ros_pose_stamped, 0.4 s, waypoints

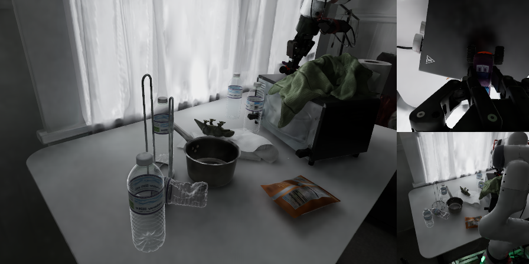R 620 -381 251, 21 -2 -98, 4 100 -1, 26. Camera 120 491 412, 69 -58 -43, -63 -77 4
pose: {position: {x: 0.6205, y: -0.3807, z: 0.2514}, orientation: {x: 0.022, y: 0.994, z: -0.006, w: 0.108}}
gripper: {position: 0.0259}

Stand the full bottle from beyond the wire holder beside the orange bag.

pose: {position: {x: 0.6189, y: -0.3795, z: 0.2574}, orientation: {x: 0.024, y: 0.994, z: -0.004, w: 0.104}}
gripper: {position: 0.0605}
